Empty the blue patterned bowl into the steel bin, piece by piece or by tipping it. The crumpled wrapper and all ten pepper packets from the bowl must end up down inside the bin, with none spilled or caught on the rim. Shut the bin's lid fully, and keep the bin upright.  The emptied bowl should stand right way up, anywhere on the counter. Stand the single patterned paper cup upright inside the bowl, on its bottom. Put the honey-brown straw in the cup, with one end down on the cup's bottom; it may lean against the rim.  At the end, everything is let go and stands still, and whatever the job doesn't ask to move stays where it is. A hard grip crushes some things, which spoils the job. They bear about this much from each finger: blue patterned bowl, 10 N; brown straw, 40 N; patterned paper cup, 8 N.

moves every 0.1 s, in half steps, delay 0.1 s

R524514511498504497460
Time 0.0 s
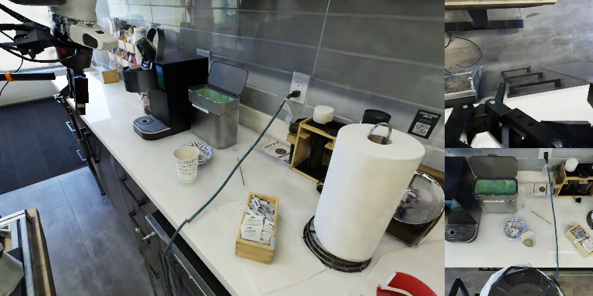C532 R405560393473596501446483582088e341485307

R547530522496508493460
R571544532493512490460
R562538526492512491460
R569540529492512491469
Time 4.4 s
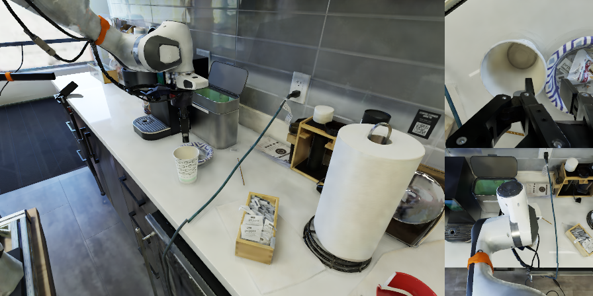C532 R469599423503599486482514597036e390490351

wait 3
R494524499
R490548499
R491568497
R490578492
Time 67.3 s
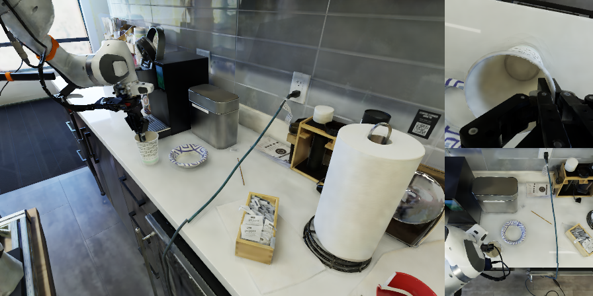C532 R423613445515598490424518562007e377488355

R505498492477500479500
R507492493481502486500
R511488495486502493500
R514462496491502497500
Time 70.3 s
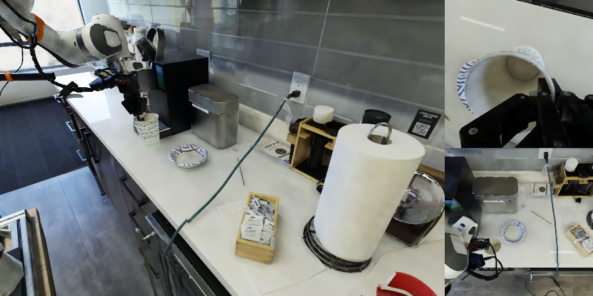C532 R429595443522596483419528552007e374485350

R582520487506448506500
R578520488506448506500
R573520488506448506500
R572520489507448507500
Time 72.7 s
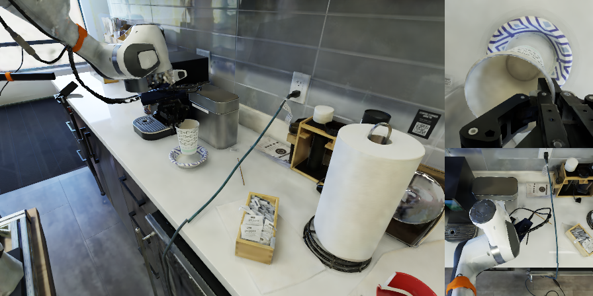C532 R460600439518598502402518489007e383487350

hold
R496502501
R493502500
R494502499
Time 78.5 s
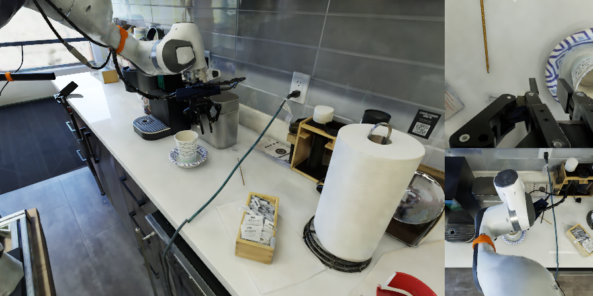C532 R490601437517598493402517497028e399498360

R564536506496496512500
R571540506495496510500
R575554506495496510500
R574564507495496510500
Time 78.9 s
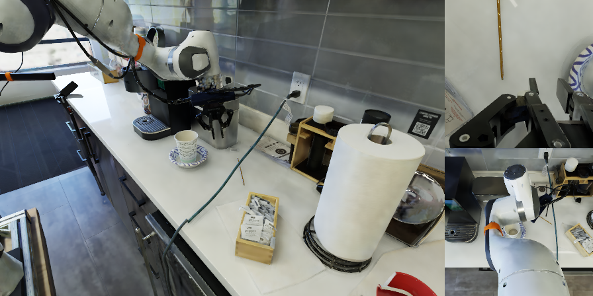C532 R501608437515598489401515496028e407508365

R569566507495496510500
R550550508497496509500
R542542509498496508500
R533534507498496508500
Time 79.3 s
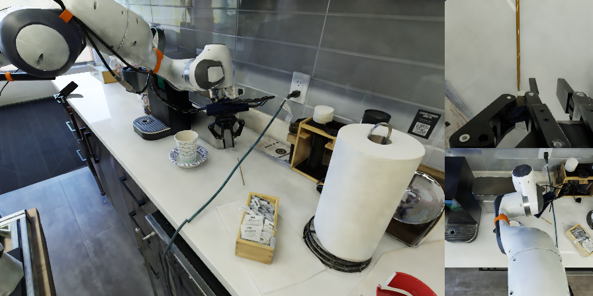C532 R508616437514598487401513495028e413516369

R529528505498498508500
R527526504498498508500
R524522504500498507500
R518518502500496507500
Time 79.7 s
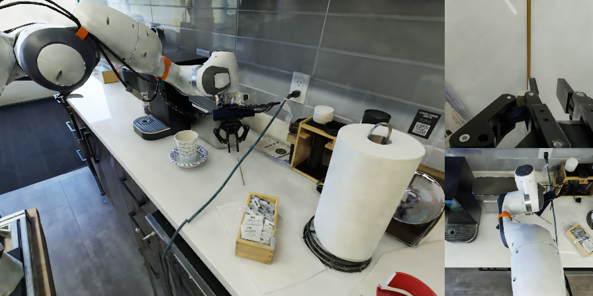C532 R512621437513598485401512495028e416523371

R516516502500496507500
R513512501500496507500
R513512501500496507500
R510512501500498507500
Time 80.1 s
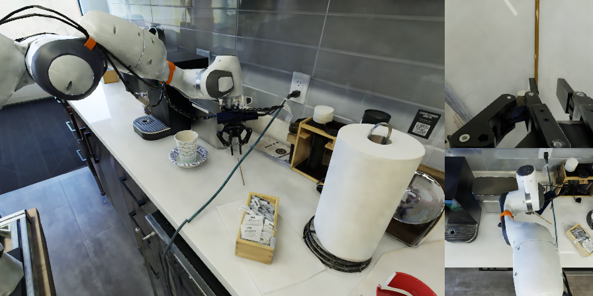C532 R514623438513598484401512494028e418527372

R507508500502498506500
R504504499502498506500
R500500500503496508500
R499498498503496508500
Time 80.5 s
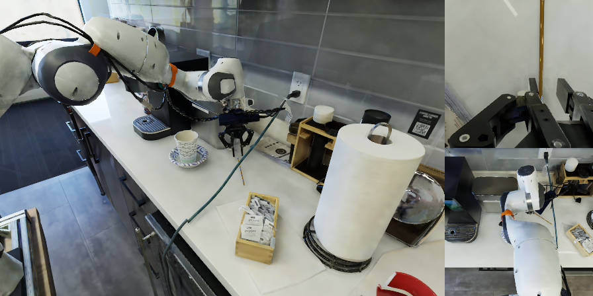C532 R516625438512598484401512494028e419529373

R497496499503498508500
R494496499503498508500
R496498501502498506500
hold
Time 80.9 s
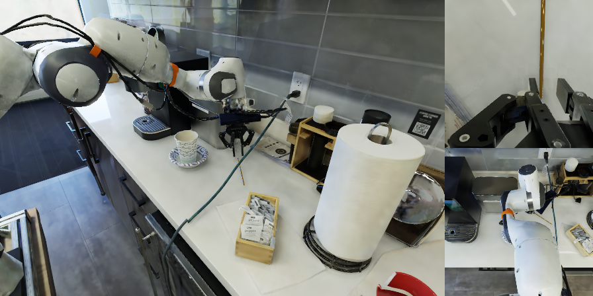C532 R516624437511598484401510493028e419530373

hold
hold
hold
hold
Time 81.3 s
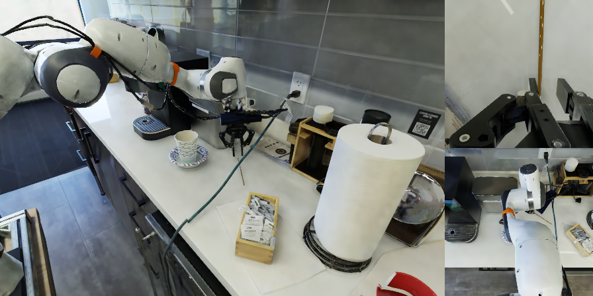C532 R515624438510598485401508493028e420531373

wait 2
R503516498
R507534496
R507542496
R509542496
R512534500
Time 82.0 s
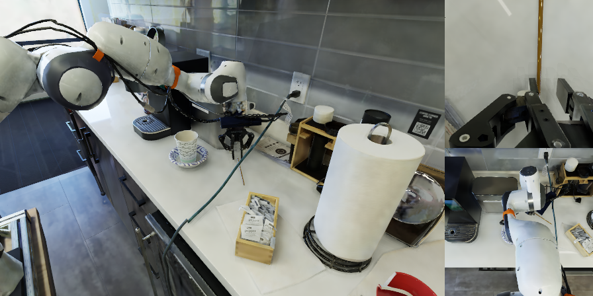C532 R515629436508598483400507493028e420532373

R514526503
R516518506504498495500
R516514506504498495500
R514512507504498495500
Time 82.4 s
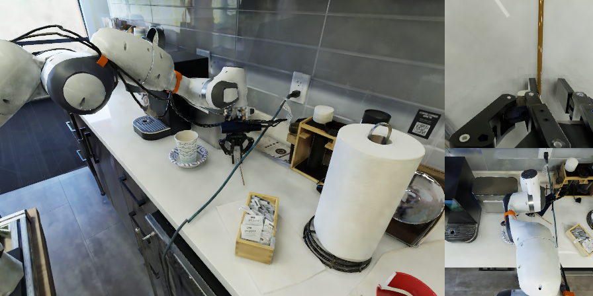C532 R515632436507598483400506493028e421534373

R513512506504498495500
R513510506504498495500
R513510506504498495500
R513510506504500495472
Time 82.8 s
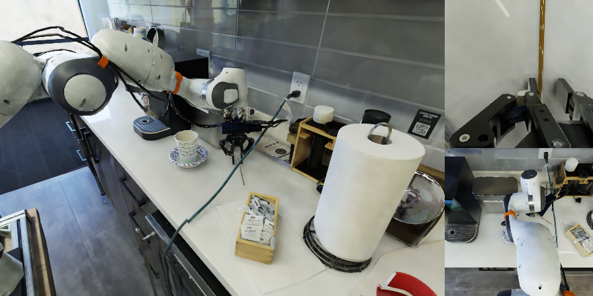C532 R515632436507598483400506493028e421535373

R512510507504500495472
R512510507504500495475
R509510503504500495484
R507504503502500496493
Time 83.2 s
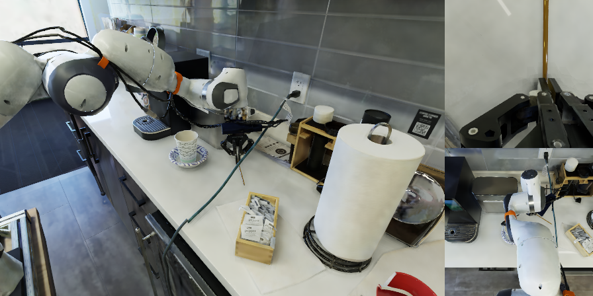C532 R516633436508598484401507493004e421535373

R504504502
hold
hold
hold
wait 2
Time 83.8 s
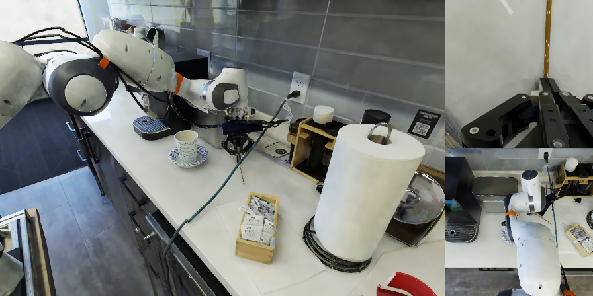C532 R517633437509598485401508493004e421535373

R498504497
R496490498
R494478499
R491448504
R487416509
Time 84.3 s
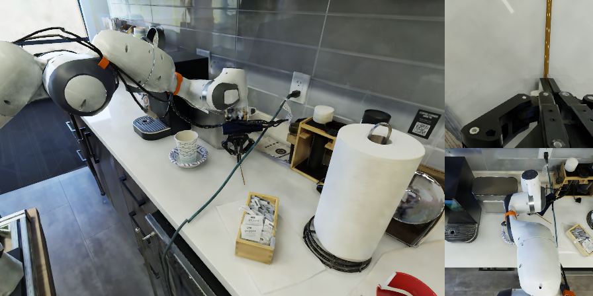C532 R517632437510598485401509493004e421534373

R487420509
R483432504
R481456496
R481474493496502505496
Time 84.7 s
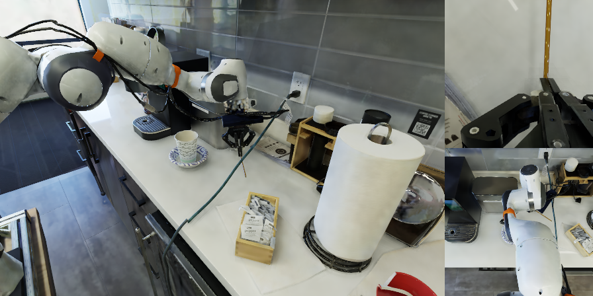C532 R518624439512598487401511492004e420532373

R482480490496502505496
R482480490496502505496
R484480494
R488482496
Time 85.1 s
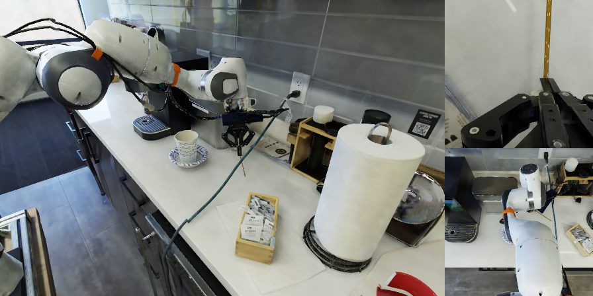C532 R517624438510598485401509493004e420531373

R490488499
R494496499
hold
R500506500
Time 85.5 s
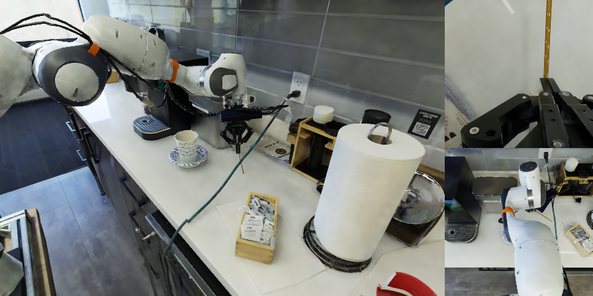C532 R515622438510598485401509492004e419529372

R501504502
R504502502
R504502502
R504500502
R504500502
R504500502
R504500502
R478466514514494503496
R451432524527488509496
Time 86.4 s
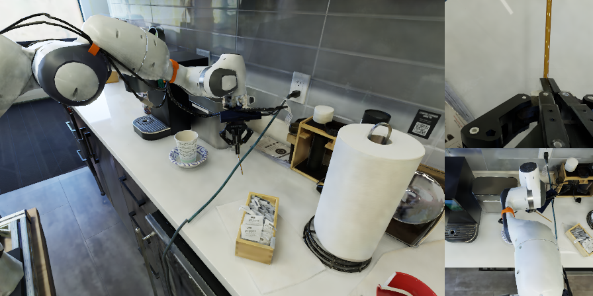C532 R515622438509599486401508493004e418527371

R425402532538482514496
R409382526543478515496
R398376519545476514496
R393382515545474514496
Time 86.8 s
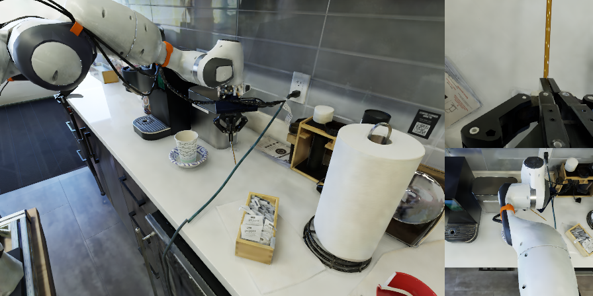C532 R505607446502600507401503488004e414515365

R389392513544474512496
R390398514544474512496
R391402516543476510496
R395402518543476510496
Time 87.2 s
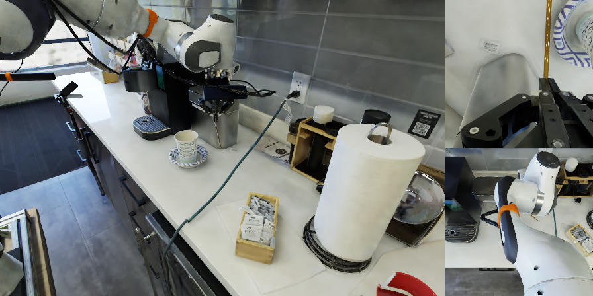C532 R489589452491595530403498478004e407501355

R396406520543478508496
R397410522543478508496
R403436520540480507496
R408460520537480505496
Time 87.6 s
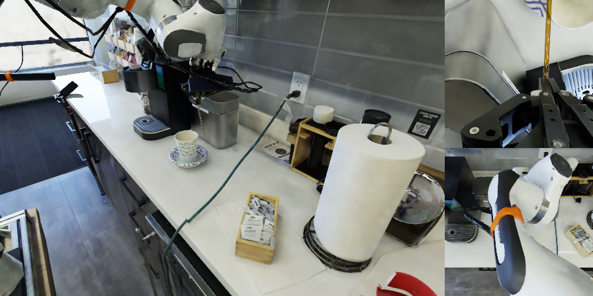C532 R473575457480585549405496468004e399493348

R416480517533484503496
R432510506535486503496
R445530493539488505496
R479554471538492507496
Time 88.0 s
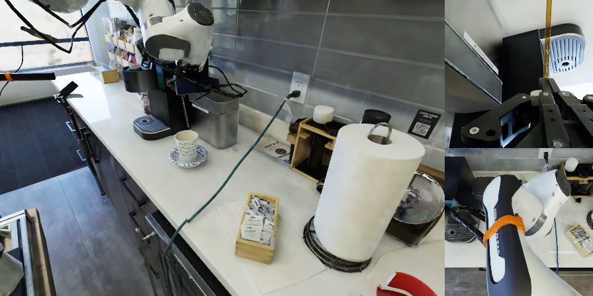C532 R459573461470573562408496461004e394490345

R507570452535496506496
R521562455527498501496
R523564469518498498496
R518560484512496497496
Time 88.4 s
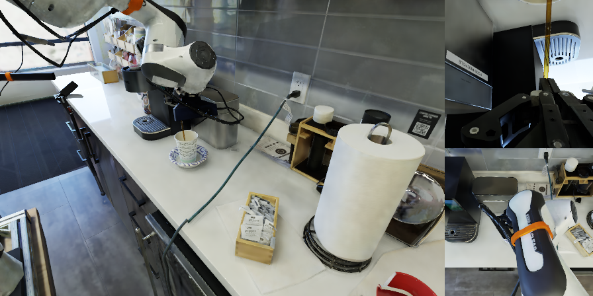C532 R460585453467562571408496460004e396490343

R514556493508496495496
R514540500507498493496
R516536499506498494496
R518530498506498494496
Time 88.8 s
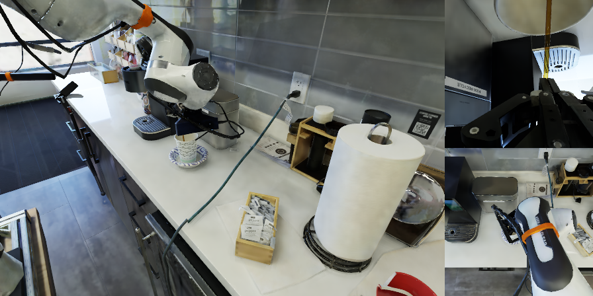C532 R459591452466561572409496460004e399492343

R518528498506498494496
R519528497506498494496
R518526498505498492496
R518524498505498492496
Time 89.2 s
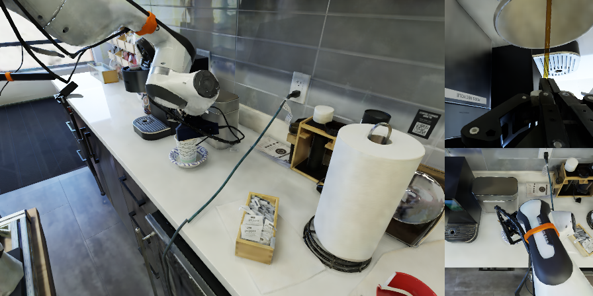C532 R460595451466561572409497460004e400493343

R518522498505498492496
R518522498506498494496
R518518498504498495496
R517514501504498495496
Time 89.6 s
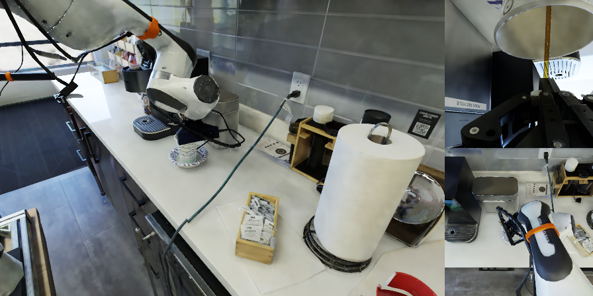C532 R460597450466561572409497460004e402493343

R516508502503498493496
R517504504505498492496
R517502504505498492496
R517502504505498492496
